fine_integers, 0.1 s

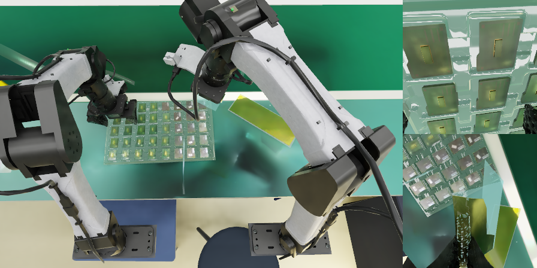R 325 -17 224, 14 10 -98, 89 -44 8, 8. L 342 249 21, -15 -15 -98, 0 -99 15, 94. Camera 25 11 722, 36 -1 -93, -2 -100 1
32493,-1714,22383,-26413,-16558,-2795,829,34247,24918,2110,29817,-244,-2248,9400

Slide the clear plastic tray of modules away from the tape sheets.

33727,-886,23481,-25322,-18668,-3203,0,33781,22286,2620,29214,233,-2251,9400
